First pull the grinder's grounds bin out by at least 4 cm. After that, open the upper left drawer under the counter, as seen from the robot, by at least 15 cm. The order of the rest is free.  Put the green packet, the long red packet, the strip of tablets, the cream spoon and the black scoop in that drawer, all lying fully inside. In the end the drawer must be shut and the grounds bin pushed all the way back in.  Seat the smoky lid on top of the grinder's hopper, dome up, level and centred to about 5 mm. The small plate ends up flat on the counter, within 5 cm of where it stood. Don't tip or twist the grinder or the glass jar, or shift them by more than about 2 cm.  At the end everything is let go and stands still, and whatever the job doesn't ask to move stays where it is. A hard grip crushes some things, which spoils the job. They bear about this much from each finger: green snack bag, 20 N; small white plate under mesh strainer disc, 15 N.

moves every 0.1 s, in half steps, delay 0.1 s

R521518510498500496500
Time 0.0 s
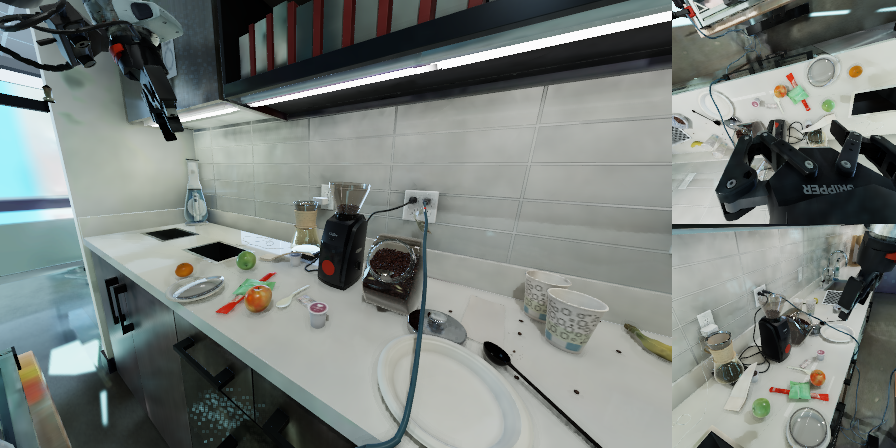C512 R416486370526596512431509572088e372434245

R543538521495500492500
R562554531493502487500
R558548530493502489500
R562550535493502487500
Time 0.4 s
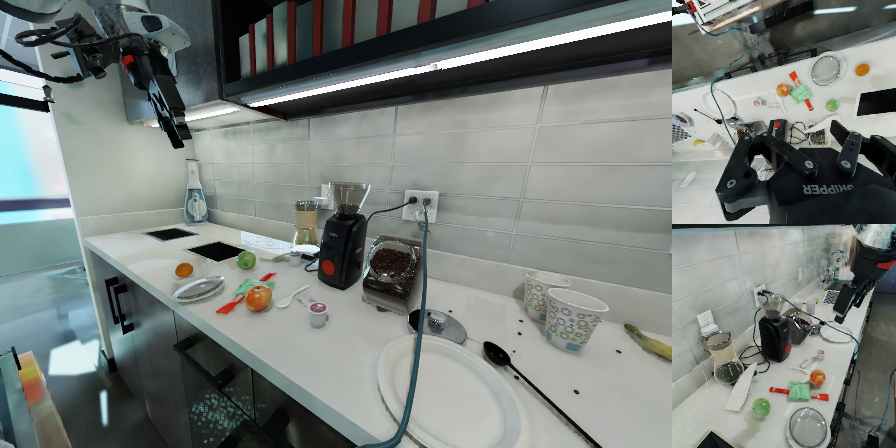C512 R421492372528595509432513572088e373432249

R565550537493502485500
R573554539493502483500
R558542532495502488500
R560546532495502488500
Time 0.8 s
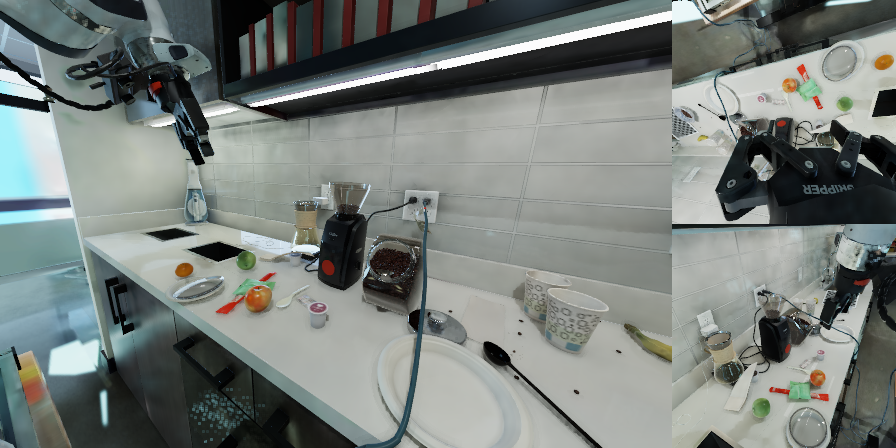C512 R430500376533594506433519572088e374428256

R563548537495502486500
R571554539493502483500
R558544532495502488500
R558548534495502488500
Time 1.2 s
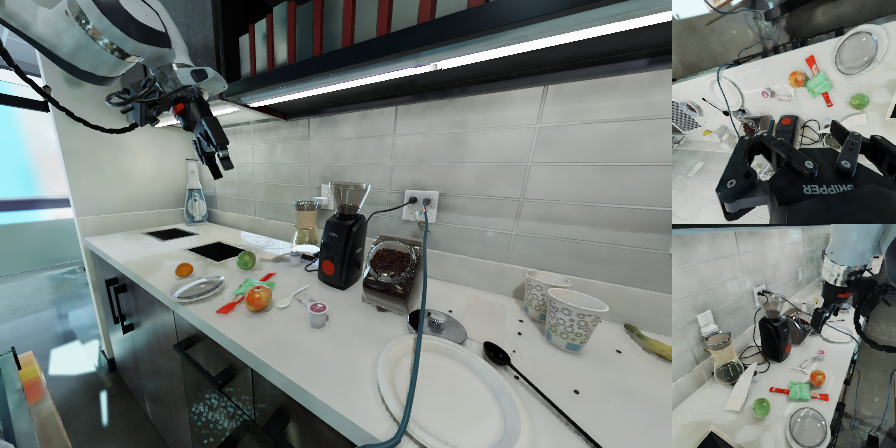C512 R438507379539592502435526571088e377425265

R561548539495502488500
R569552543493502485500
R555540538495502488500
R557542542495502490500
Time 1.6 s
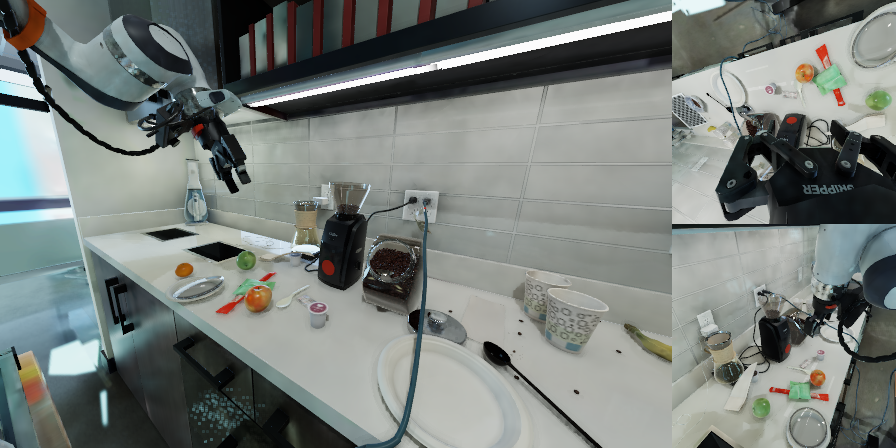C512 R447515382544590498437532570088e381423274

R563544547495502488500
R570548551495502486500
R557540544497502490500
R557544546497502492500
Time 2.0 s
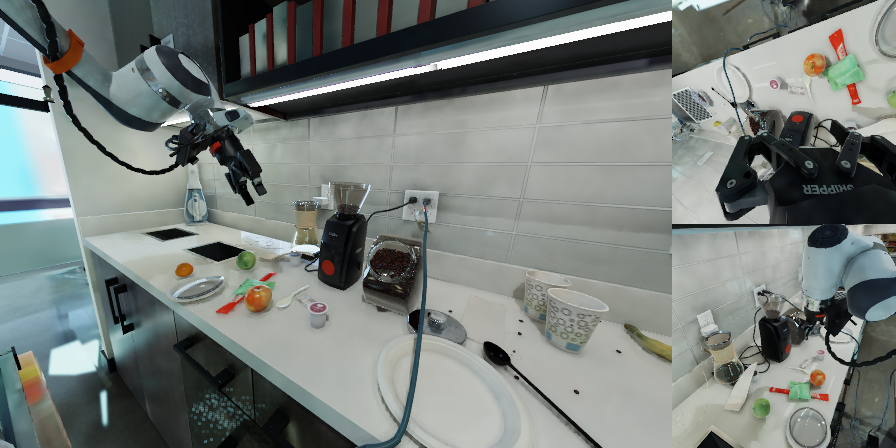C512 R455522386550587495440539569088e387421284

R561546549497502490500
R570550553495502488500
R555542548497502492500
R556548550496502494500
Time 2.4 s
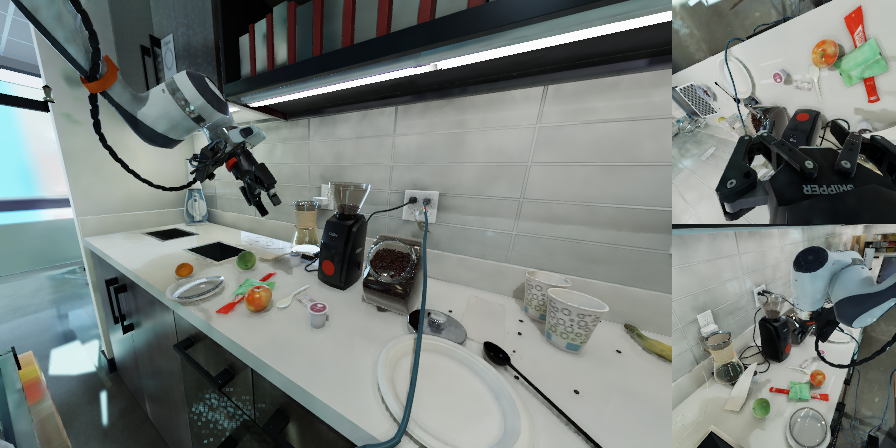C512 R463529390555583491442545568088e396421293

R562550551497502492500
R567550549495502490500
R557542542495504492500
R551538540495504492500
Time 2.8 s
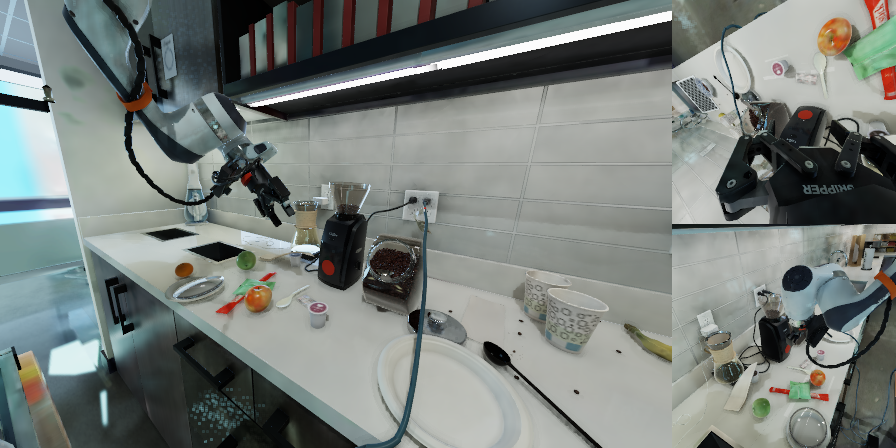C512 R471537394558581489444549567088e408422301

R547530538497504492500
R544524533497504492500
R540520529496502494500
R536516525496502494500
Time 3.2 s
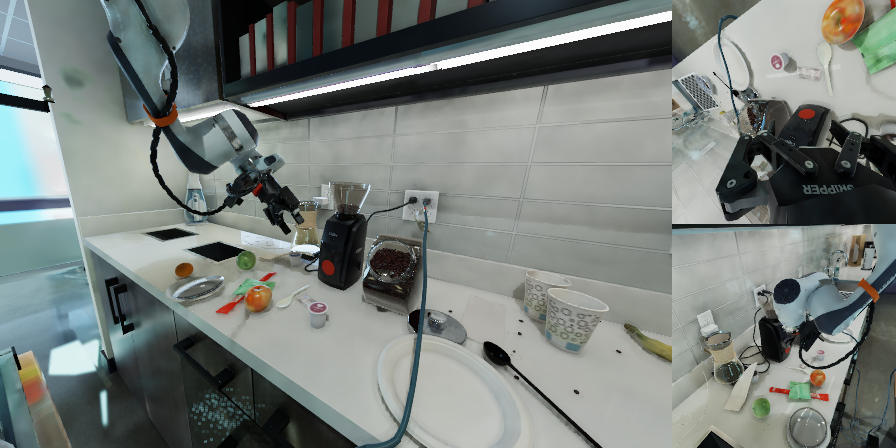C512 R476542398560579487446552566088e416425307

R533512520498502494500
R529510518498502494500
R527508516498502494500
R525506516499502492500
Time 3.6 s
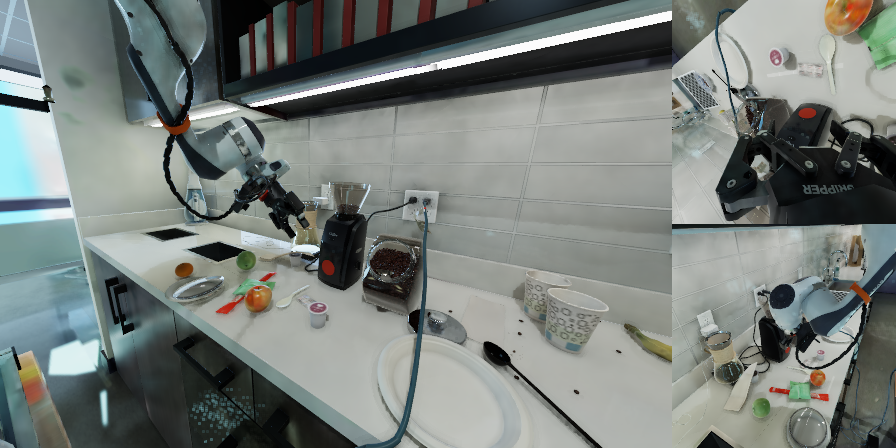C512 R479544400561578486446553566088e421427310

R525506516499502492500
R521502514498502494500
R517498513
R515494511
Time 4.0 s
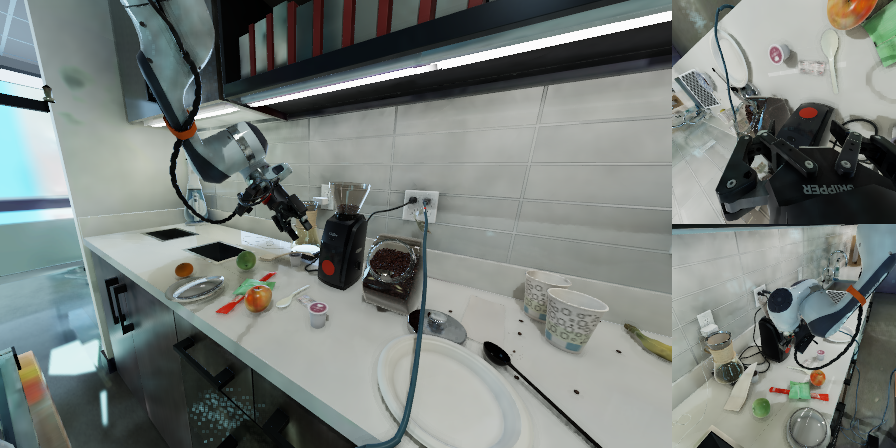C512 R480546400562577486447554565088e423428312

R513492509
R512492507
R512492507
R510494507
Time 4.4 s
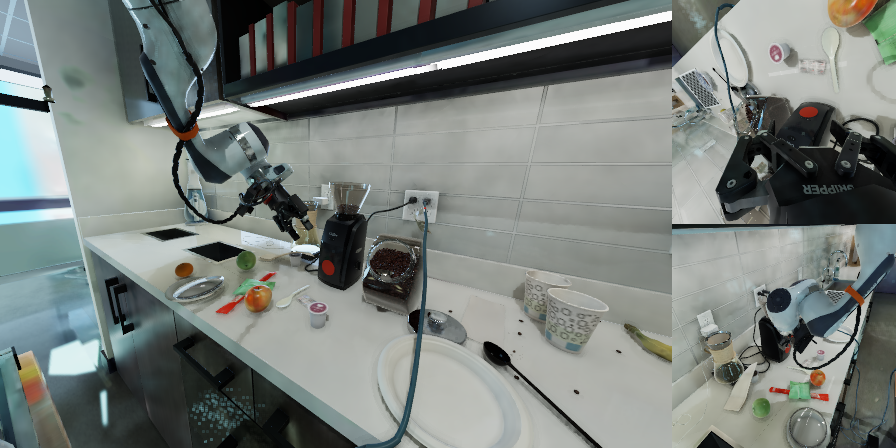C512 R481546401562577485448555565088e423429312

R506498504
R504500502
hold
hold
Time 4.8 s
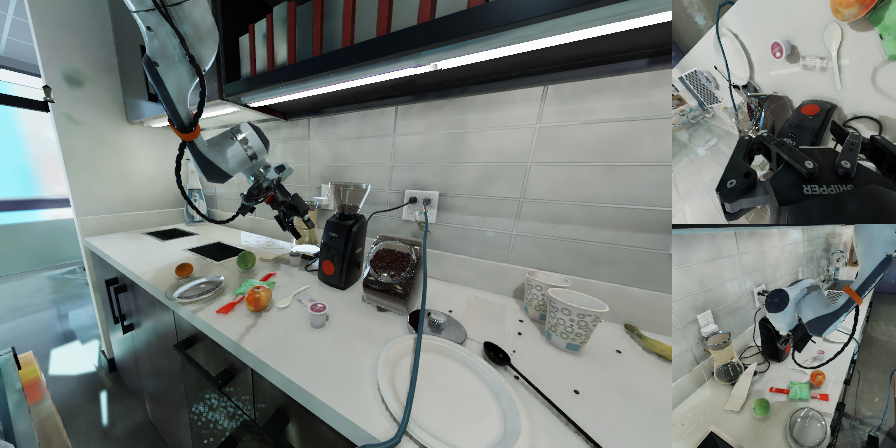C512 R482545402563576485449555566088e424429313

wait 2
R515510511
R533522520
R546534529
R548540532
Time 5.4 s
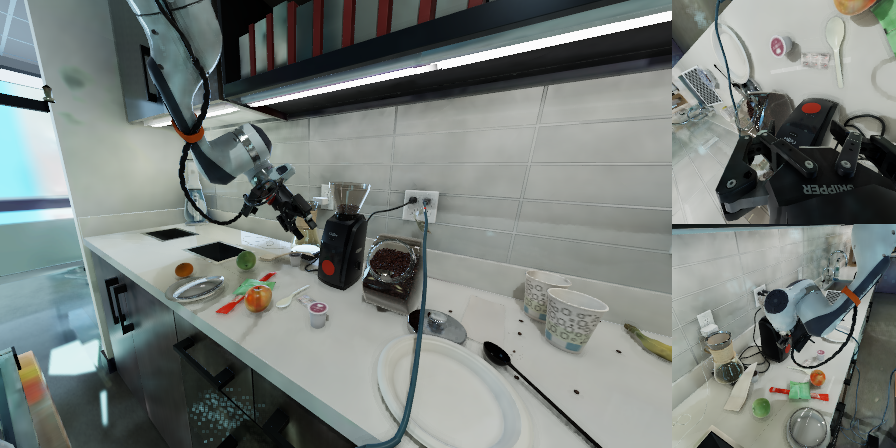C512 R486546403564575485449556565088e426431315

R542538529
R526528524
R518520521
R515512519
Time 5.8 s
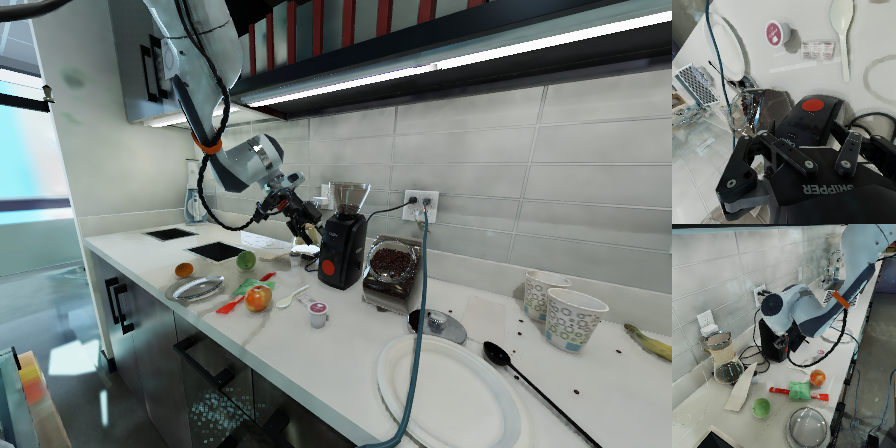C512 R491552406563576485449555566088e431435318

R515510517
R515508515
R515510513
R515510513
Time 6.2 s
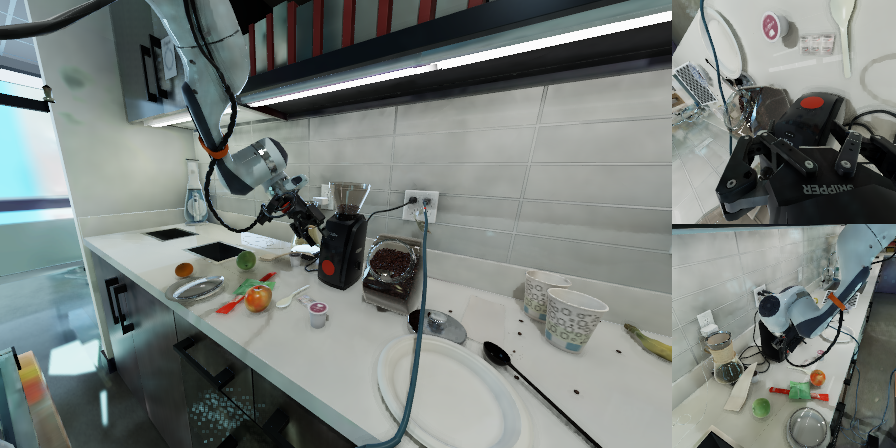C512 R493553408563576485449555566088e433437320

R515510511
R511508509
R508504507
R502502506
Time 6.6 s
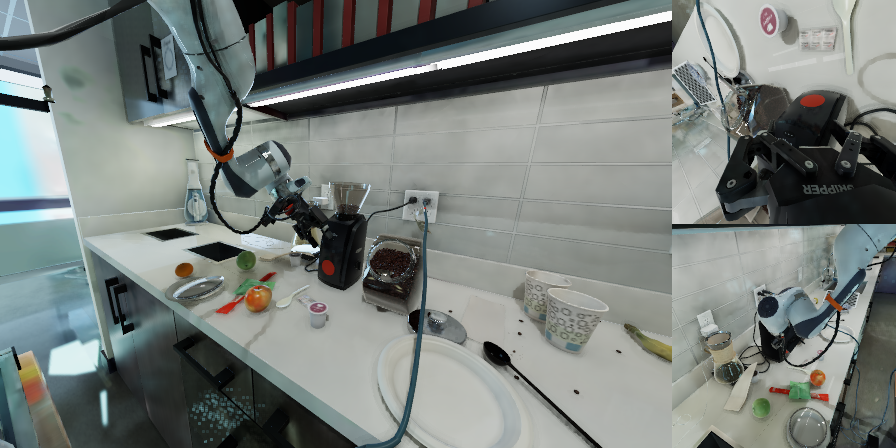C512 R495555409563576485449555566088e434438321

R500498504
R500498504
hold
hold
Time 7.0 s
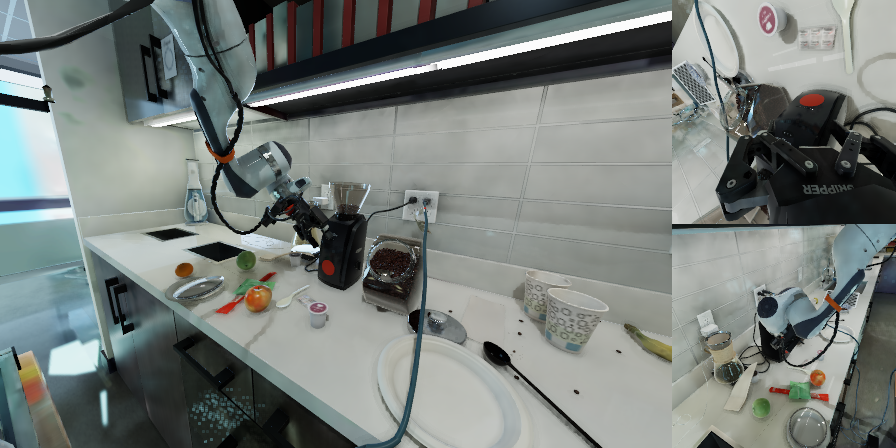C512 R495554410563576485449555566088e435438321

R506500496
R510500495
R515500491
R517500491
R517500491
R517500493
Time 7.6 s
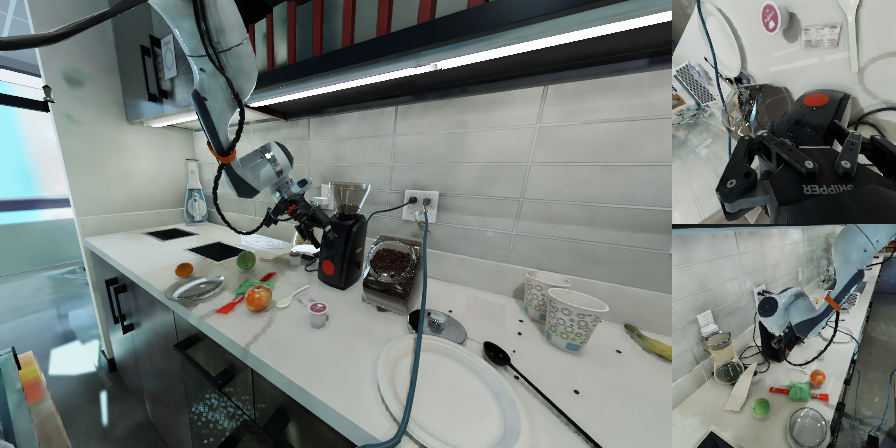C512 R497555408564576484450556566088e435439321

R515500493
R515500493
R515500493
R515500493
R515500493
R515500493
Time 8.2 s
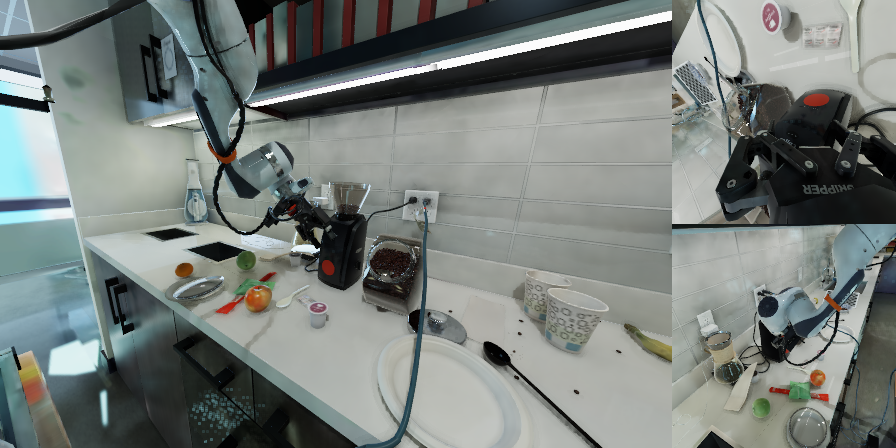C512 R497555409563576485449556566088e435439321

R513500493
R513500491
R511500491
R511500491
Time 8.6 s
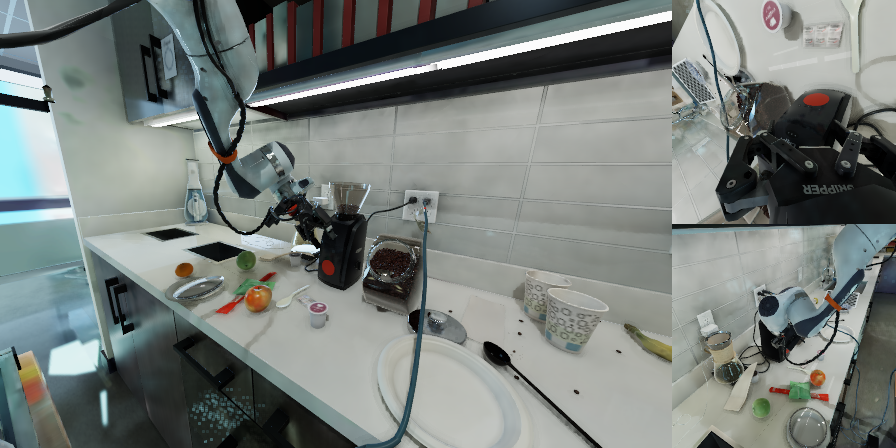C512 R498555409563576485448556565088e435438321

R511500491
R511500491
R511500491
R509500489
R507500484
R505500482
R502500478
R496500472
R489500463
R481498453
R474498444
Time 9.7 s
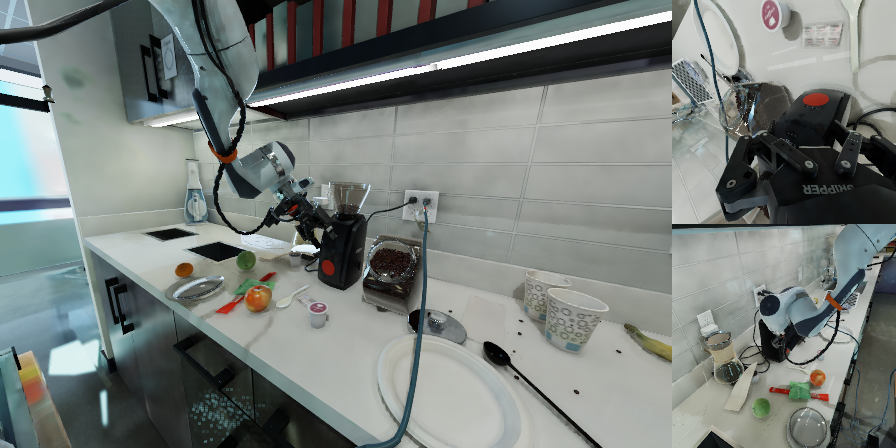C512 R497555408563577486447555565088e435438320

R476498448
R474498446
R476498448500506498500
R476498448500506498500
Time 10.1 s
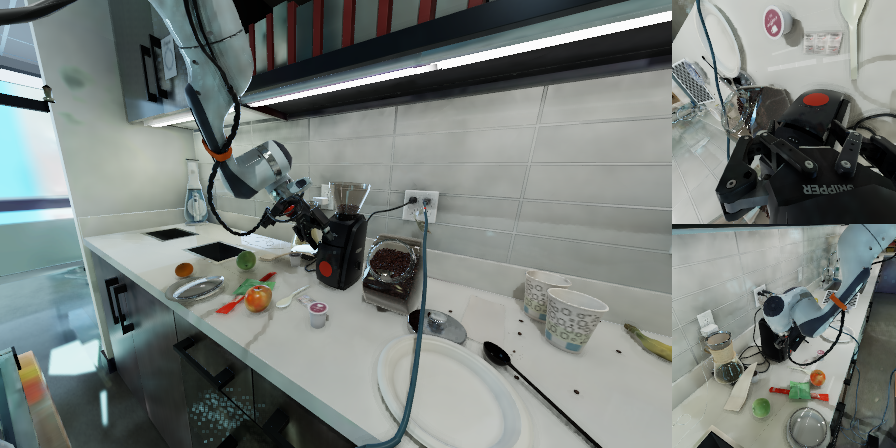C512 R495555405563577487447555565088e433436319

R479498454
R479498454
R479498454
R477498452
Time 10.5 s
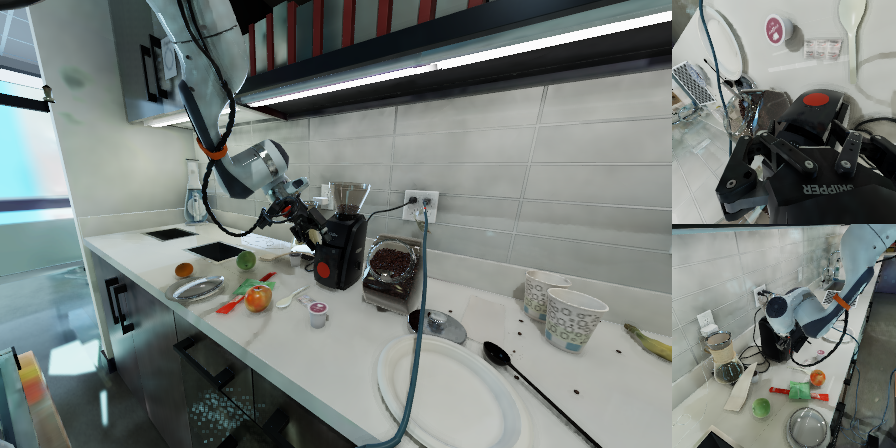C512 R494555404563576486447555565088e432435318

R477498452
R481498456
R483498461
R487498465
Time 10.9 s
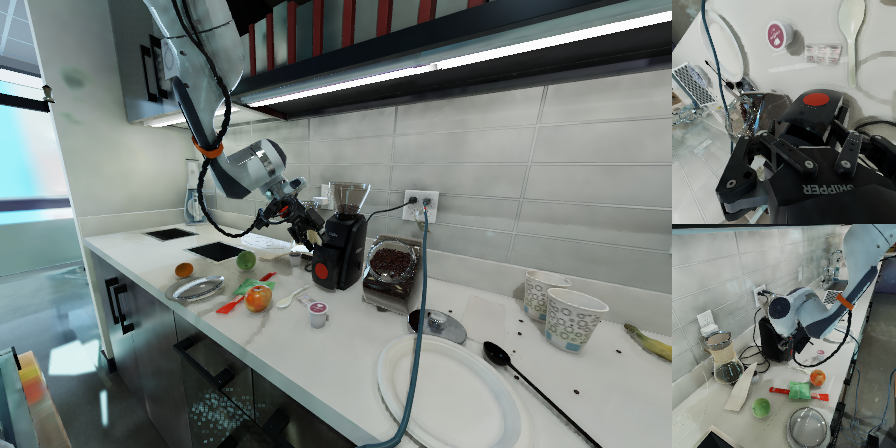C512 R493555402563576487447555565088e431434317

R488498467
R488498469
R488498469
R490498471
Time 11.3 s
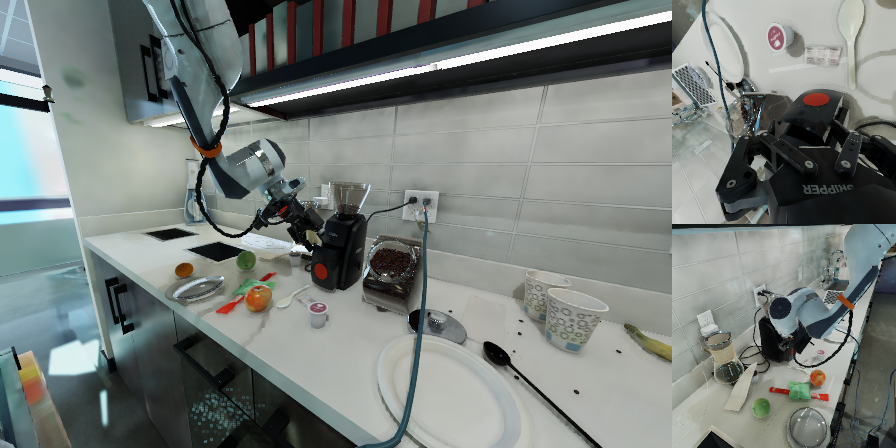C512 R492555401563576487448555565088e430433316

R494498475
R497498482
R501498486
R505498490
